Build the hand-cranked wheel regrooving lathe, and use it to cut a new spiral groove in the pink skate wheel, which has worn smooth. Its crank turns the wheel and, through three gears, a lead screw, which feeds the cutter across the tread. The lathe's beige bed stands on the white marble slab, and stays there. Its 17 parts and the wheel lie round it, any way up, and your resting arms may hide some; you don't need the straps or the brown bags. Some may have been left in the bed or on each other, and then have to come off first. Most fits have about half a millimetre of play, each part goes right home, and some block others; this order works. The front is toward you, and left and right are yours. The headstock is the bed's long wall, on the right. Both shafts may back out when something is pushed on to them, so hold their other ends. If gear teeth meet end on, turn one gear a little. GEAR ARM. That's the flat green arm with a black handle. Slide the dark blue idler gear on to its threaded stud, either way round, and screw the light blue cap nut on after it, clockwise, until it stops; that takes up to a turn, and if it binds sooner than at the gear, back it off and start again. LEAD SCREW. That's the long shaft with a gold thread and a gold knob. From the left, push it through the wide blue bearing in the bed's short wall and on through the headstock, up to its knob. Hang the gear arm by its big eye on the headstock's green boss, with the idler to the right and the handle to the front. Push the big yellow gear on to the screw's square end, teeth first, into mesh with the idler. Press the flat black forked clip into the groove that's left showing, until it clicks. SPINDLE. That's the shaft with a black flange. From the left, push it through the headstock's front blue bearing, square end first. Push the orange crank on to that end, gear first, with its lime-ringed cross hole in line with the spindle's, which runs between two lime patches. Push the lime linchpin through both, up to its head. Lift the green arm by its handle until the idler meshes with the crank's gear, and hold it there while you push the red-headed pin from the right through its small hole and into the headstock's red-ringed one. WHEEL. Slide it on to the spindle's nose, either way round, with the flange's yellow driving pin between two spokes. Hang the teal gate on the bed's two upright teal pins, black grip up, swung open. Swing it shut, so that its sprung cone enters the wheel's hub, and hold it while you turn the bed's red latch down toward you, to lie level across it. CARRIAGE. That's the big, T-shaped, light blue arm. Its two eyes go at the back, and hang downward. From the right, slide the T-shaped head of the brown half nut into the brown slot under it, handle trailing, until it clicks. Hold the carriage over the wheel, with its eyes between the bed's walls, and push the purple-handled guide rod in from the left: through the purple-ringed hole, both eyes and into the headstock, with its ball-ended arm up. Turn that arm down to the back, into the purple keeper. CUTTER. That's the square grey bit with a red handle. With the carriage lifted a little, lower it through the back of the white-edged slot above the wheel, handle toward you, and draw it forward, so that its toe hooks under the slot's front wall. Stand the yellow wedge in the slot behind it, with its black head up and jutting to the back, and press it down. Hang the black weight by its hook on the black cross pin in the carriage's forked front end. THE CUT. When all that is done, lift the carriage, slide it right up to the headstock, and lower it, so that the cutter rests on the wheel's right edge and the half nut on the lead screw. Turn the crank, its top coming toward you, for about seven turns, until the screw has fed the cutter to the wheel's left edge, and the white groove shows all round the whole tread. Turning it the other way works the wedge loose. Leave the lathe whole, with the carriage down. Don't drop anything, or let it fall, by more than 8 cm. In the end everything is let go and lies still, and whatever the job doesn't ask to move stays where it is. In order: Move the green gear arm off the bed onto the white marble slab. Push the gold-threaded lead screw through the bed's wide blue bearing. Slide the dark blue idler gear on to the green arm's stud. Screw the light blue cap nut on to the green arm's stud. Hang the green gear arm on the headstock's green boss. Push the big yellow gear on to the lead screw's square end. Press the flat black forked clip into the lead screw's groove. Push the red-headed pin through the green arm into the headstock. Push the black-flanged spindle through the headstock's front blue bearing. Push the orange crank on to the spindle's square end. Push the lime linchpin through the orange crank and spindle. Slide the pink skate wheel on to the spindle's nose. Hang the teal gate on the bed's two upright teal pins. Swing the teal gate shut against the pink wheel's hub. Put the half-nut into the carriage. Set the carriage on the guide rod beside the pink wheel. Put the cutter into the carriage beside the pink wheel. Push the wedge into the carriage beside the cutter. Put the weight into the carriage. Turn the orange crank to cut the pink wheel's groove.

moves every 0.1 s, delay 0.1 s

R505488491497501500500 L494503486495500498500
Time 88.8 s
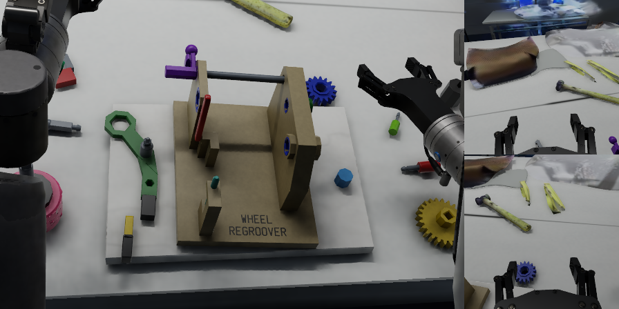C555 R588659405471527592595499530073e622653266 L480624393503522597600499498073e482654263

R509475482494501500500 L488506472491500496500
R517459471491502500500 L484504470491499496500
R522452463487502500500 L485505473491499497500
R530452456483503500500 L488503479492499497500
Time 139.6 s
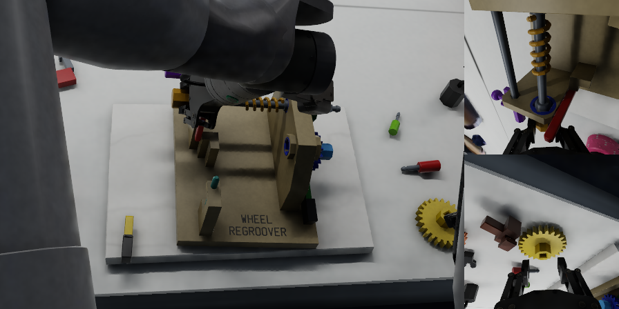C555 R616680359482594528416500446039e676583288 L519662380477585547506550414024e481560314

R498519504
R499518503
R500511502500500500460
R501505500500500500460
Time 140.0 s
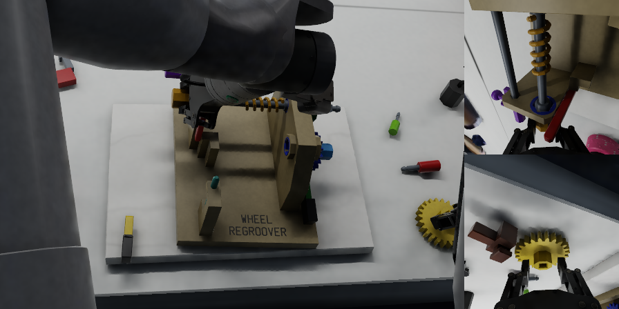C555 R614686361482594529416500446033e675584292 L519662380477585547506550414024e481560314

R502501499500500500473
R502501499499500500477
R502501499499500500476
R502501499499500500476
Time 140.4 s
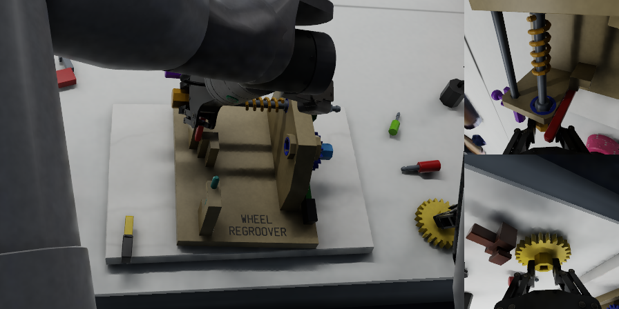C555 R614686361481594529416500446024e675585292 L519662380477585547506550414024e481560314

R502501499
R501501499
R501501499
R501501499
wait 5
R496492501494506506490
R491482503487512513490
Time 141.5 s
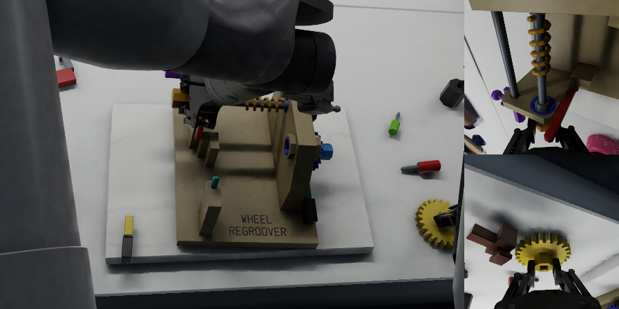C555 R614686360480594526415497447024e674584293 L519662380477585547506550414024e481560314

R485473513482518518490
R481468524480522521490
R477470531478523521490
R477474532477524521490
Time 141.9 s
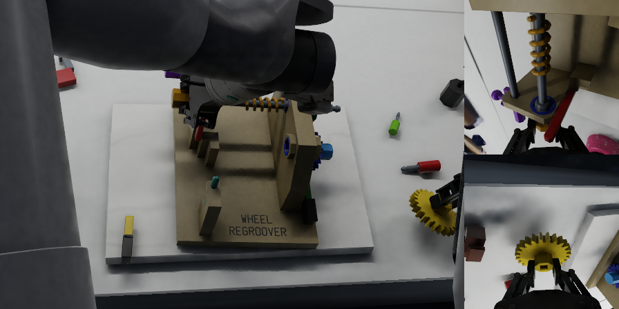C555 R608678362459591505410461478024e672584298 L519662380477585547506550414024e481560314

R474477533477524521490
R473481532477524520490
R472488527476523519490
R473491524476522519490
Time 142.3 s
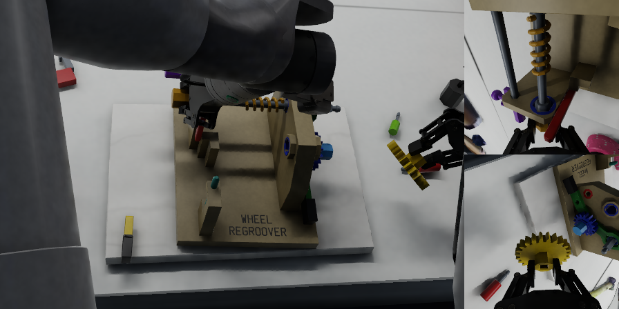C555 R596668374432573494428435526024e663585310 L519662380477585547506550414024e481560314

R475494520477521518490
R476495517477520517490
R475496513476520517490
R473497512476521518490
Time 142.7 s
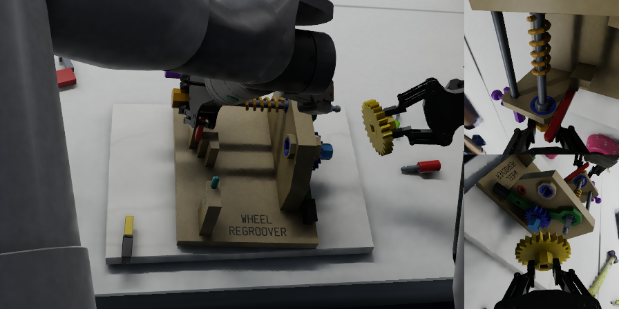C555 R585663382413548498463436567024e654590318 L519662380477585547506550414024e481560314

R477500507480518515490e502523494
R482500502484514513490e507521490
R489496501492508509490
R495499499498502503490
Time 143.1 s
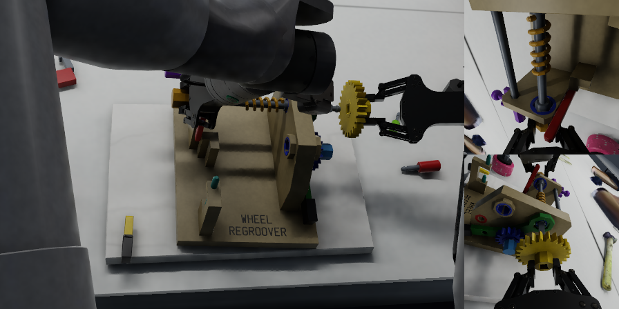C555 R577662385405531509492451587024e654596317 L519662380477585547506550414024e481560314

R498497501
R498497501
R498497501
R498497501
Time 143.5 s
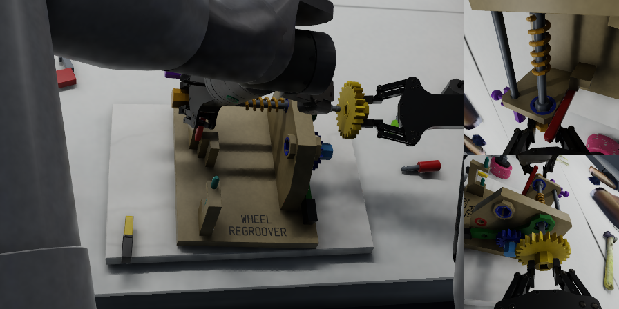C555 R577663385405530510494452587024e654597317 L519662380477585547506550414024e481560314

R499498500
hold
hold
hold
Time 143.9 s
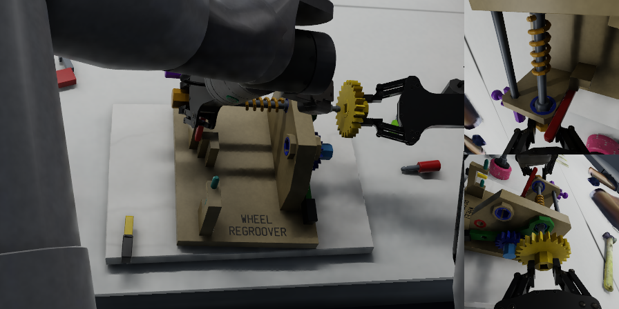C555 R576662385405529510494451587024e654597317 L519662380477585547506550414024e481560314

hold
R498501500497500500490 L501500500496500499490
R497503500495499500490 L501500500493500499490
R495503500497499500490 L501500500495500500490
R495502500
R494500500
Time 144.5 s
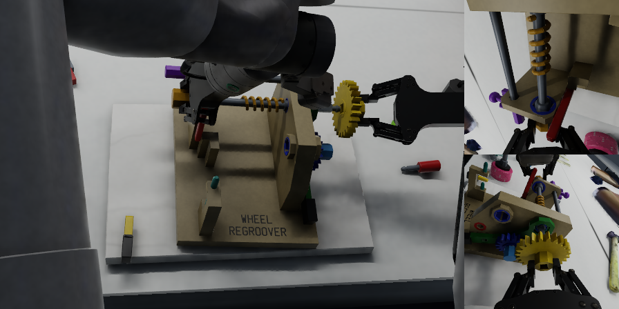C555 R575663385405530508494455589024e653597317 L519662380477588542506544411024e483558313

R492500499
R494500499
R497500499e502503498
Re502503497
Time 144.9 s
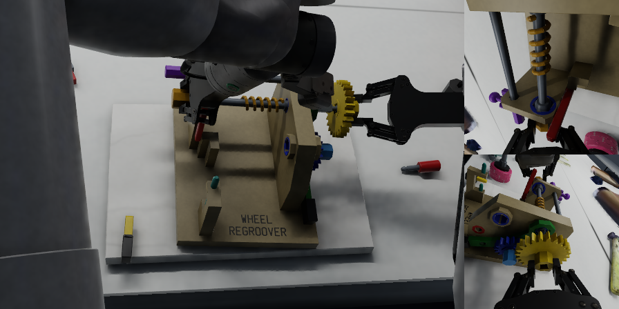C555 R573663385405530508494455589024e653598318 L519662380477588542506544411024e483558313

hold
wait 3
R498499500
R496499500
R495499500
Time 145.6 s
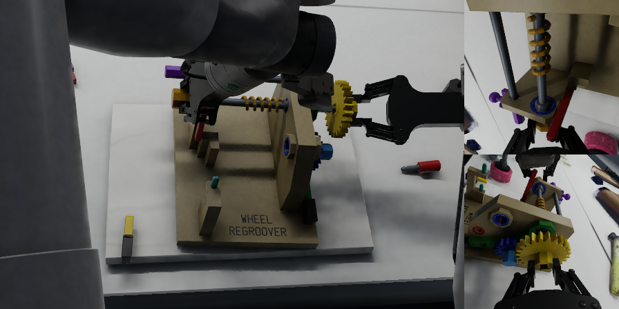C555 R573663385405530508494455589024e653598317 L519662380477588542506544411024e483558313

R495499500
R494499500
R492499500
R494499500
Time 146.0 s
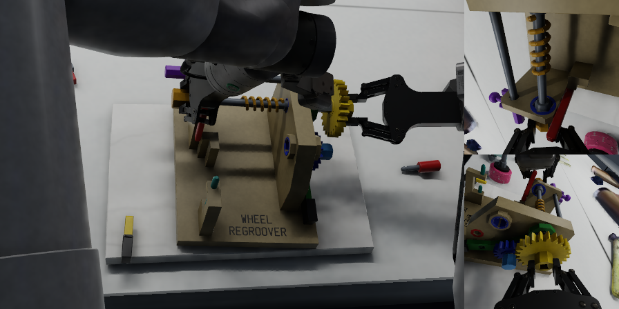C555 R571663385405530508494455589024e653598317 L519662380477588542506544411024e483558313

R497499500
hold
hold
R497499500
R495499500
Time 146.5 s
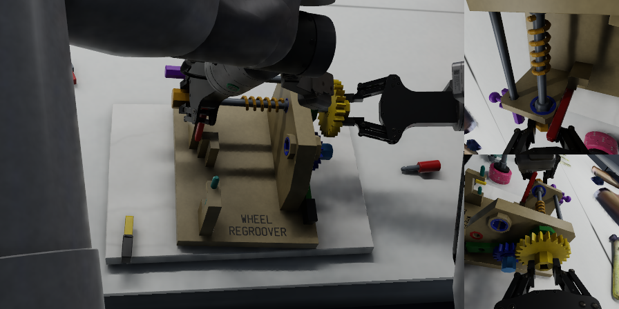C555 R570663385405530508494455589024e652598318 L519662380477588542506544411024e483558313

R494499500
R494499500
R493499500
R493499499
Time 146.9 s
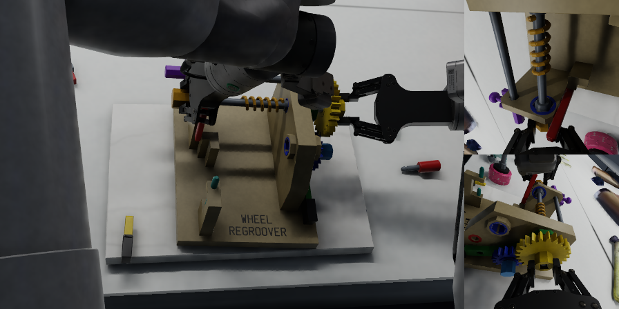C555 R568663384405530508494455589024e652598318 L519662380477588542506544411024e483558313

R495499500
R498499500
hold
hold
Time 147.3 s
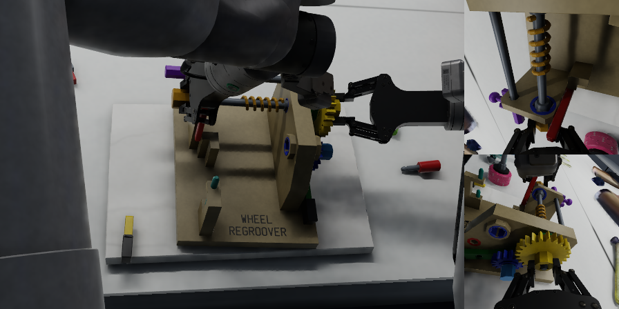C555 R567663384405530508494455589024e652598318 L519662380477588542506544411024e483558313

hold
R496499500
R493499500
R492499499
R494499499
R496499500
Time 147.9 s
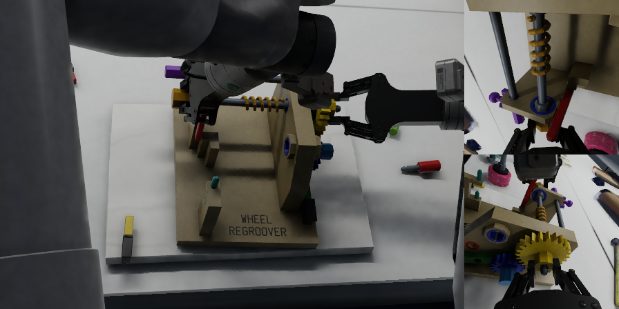C555 R565663384405530508494455589024e651598318 L519662380477588542506544411024e483558313

R497500500
hold
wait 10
R499499500500500500516
R500499500500500500516
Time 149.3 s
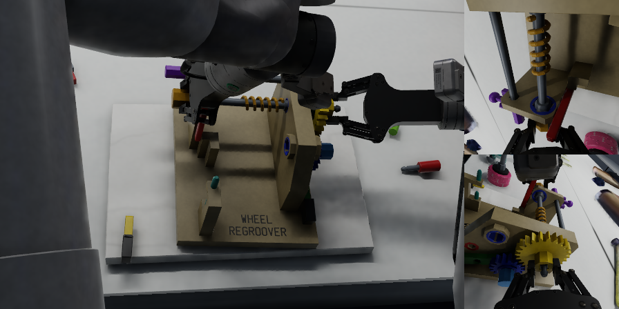C555 R564663384405530508493455589024e651598319 L519662380477588542506544411024e483558313

R500499500500500500514
R502501500
R509498500
R516496499
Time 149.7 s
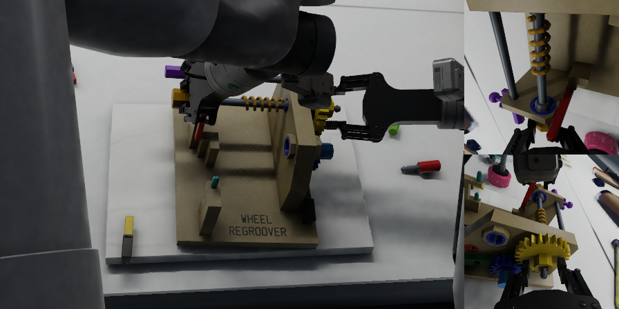C555 R564662384405530508493455589039e651598318 L519662380477588542506544411024e483558313

R520495500
R520495499
R523498500506495492500
R527501500511489484500
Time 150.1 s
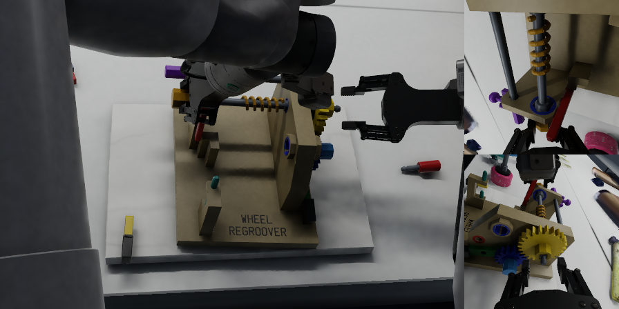C555 R571661383405532507491454588039e654596317 L519662380477588542506544411024e483558313

R541503502517484478491
R555507501520481473491e509484495
R565510502522481472494e513487491
R566509503522480474500
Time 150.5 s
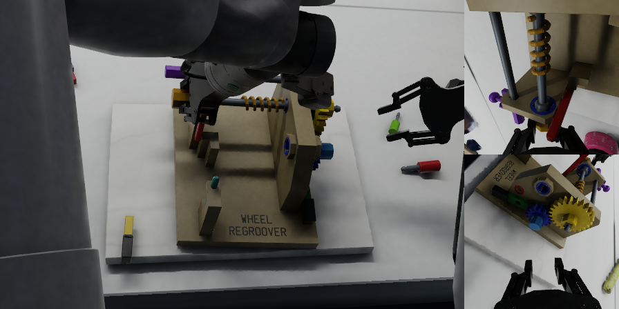C555 R589665381422562495452445569031e657590316 L519662380477588542506544411024e483558313

R567512500521480474500
R565513501522481475500
R561515500522481475500
R558516499521480475500
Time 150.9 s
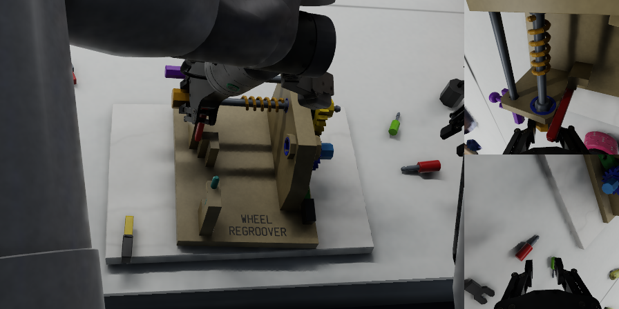C555 R616671382453588500416455532030e663585310 L519662380477588542506544411024e483558313

R549518498521480475500
R544522497521480474500
R527521495516483478500
R516519494511488483500
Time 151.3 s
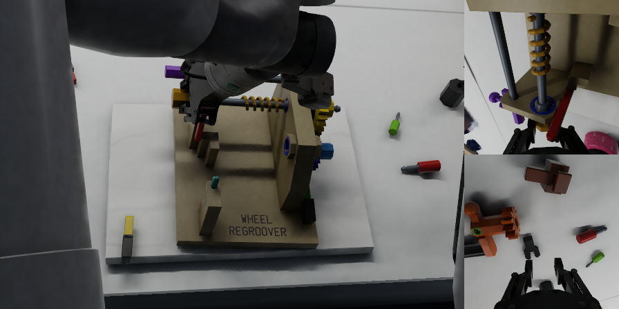C555 R637679383486597521401487495030e670585301 L519662380477588542506544411024e483558313

R508512495505494491500
R504506494500499497500
R503502498
R502501498
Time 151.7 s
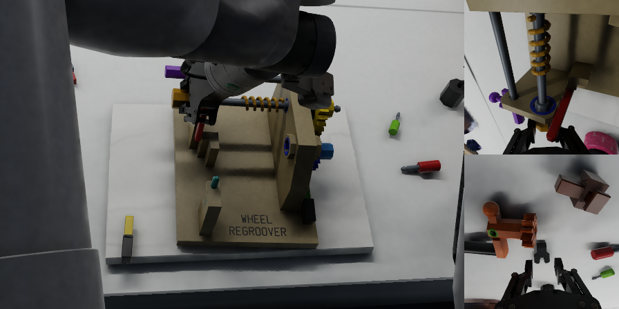C555 R639682382496596527401499487030e671586298 L519662380477588542506544411024e483558313

R502501499
R503501499
R503501499
R502501499
R502501499
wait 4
R500509503
R499517505
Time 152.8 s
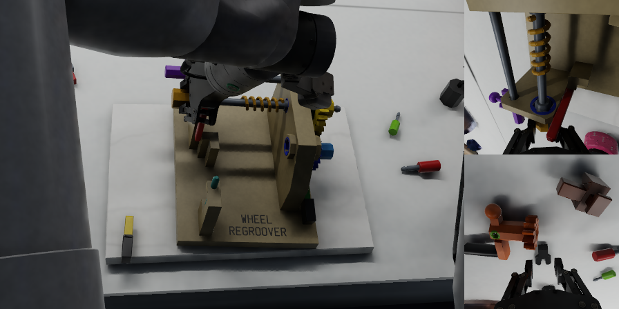C555 R640683382496596527401499487030e671586298 L519662380477588542506544411024e483558313

R497519503
R498517503
R499510502499499500469
R499504500499499500469
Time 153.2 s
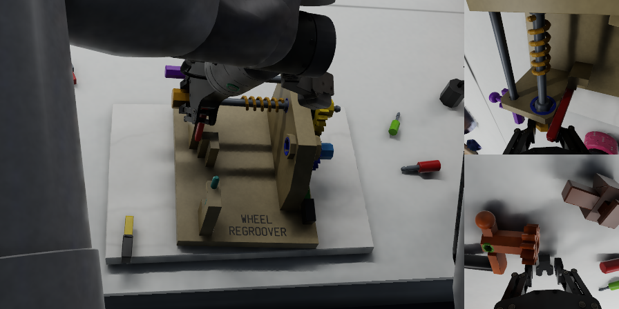C555 R640689383496596526401500487024e669588301 L519662380477588542506544411024e483558313

R499500500500500500481
R498500500500500500486
R498500500500500500486
R498500500500500500486
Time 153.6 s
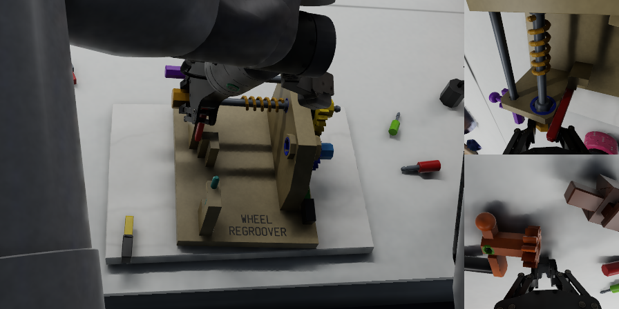C555 R640690383496596526401500487015e669588302 L519662380477588542506544411024e483558313

hold
hold
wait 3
R491488500494505508490
R483476499487511515490
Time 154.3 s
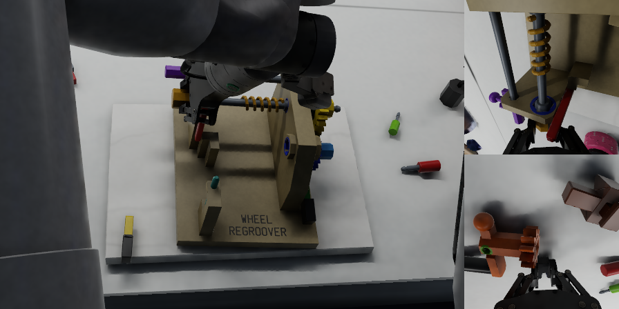C555 R638690382495597524401497489014e668588302 L519662380477588542506544411024e483558313

R474463504484517519490
R467459505482520520490
R461460504483519518490
R460463503483518516490
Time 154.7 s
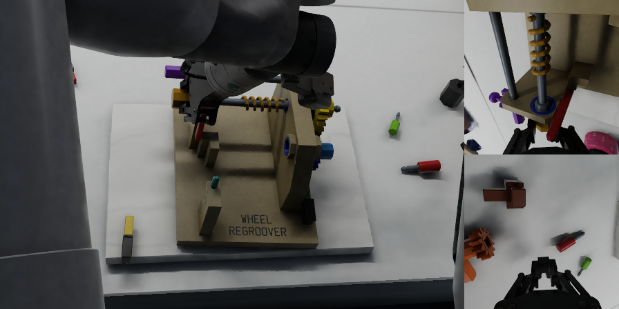C555 R625677380470595503406470517014e664586308 L519662380477588542506544411024e483558313

R455465500482518517490
R451465500482518517490
R448466499482519517490
R445467499482519518490
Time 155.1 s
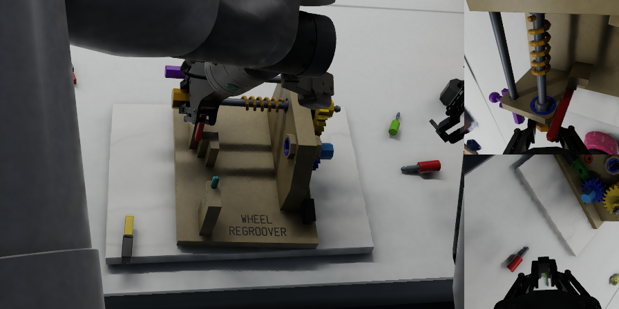C555 R604662380445583490426456551014e659583314 L519662380477588542506544411024e483558313

R444470499480520520490
R441473499479522522490
R447481499478523522490
R453486499478523523490
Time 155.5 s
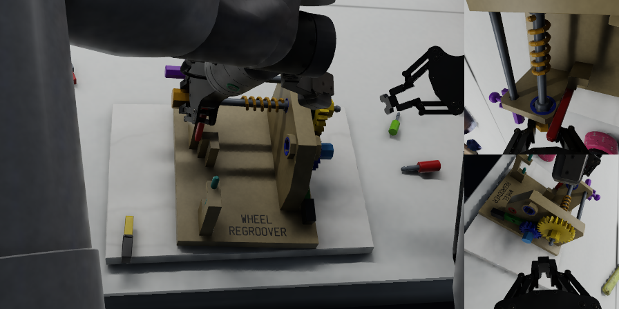C555 R580649380419558491461458582014e657585316 L519662380477588542506544411024e483558313

R470496499482518520490e507522492
R482503498486514516490e506522491
R493503500492508509490
R499502498497502502490
